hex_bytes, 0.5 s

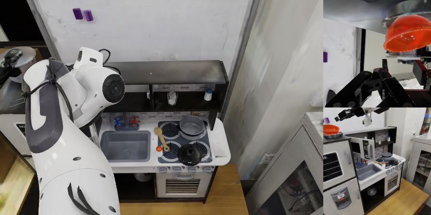R -347 470 614, -68 34 65, -68 4 -73, 44. Camera 940, -1 73 68, 100 1 0

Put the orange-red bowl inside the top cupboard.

8077EF7FC800800800820
